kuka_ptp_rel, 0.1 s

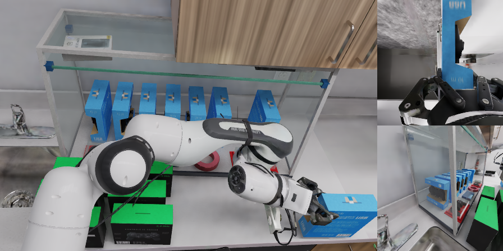R joints -12 55 -62 -90 146 187 -90, 263 -734 182, -5 -91 -41, 100 -6 0, 56. Camera -122 -204 923, 69 -14 -71, -10 -99 10

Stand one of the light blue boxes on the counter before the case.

PTP_REL {A1 -0.04, A2 0.29, A3 0.04, A4 -0.06, A5 0.00, A6 -0.15, A7 0.29}
GRIP(16.2)
